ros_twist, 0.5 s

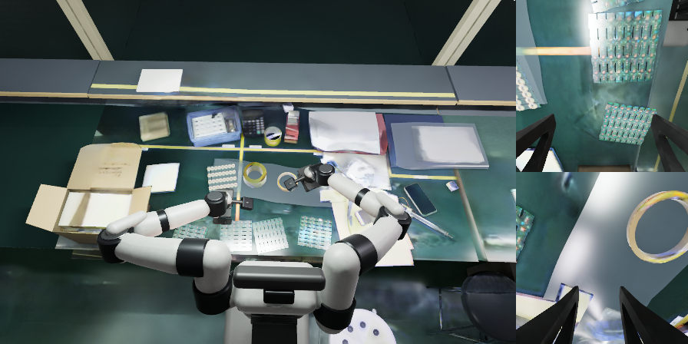R 460 -158 95, 0 2 -100, 92 40 1, 39. L 308 175 182, 0 0 -100, -100 2 0, 89. Camera -93 33 1268, 47 2 -88, 1 -100 -1

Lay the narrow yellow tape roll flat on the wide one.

right_twist: {linear: {x: 0.038, y: 0.107, z: -0.045}, angular: {x: -0.01, y: -0.02, z: 0.01}}
right_gripper: {position: 0.039}
left_twist: {linear: {x: 0.000, y: 0.000, z: 0.000}, angular: {x: 0.00, y: 0.00, z: 0.00}}
left_gripper: {position: 0.089}
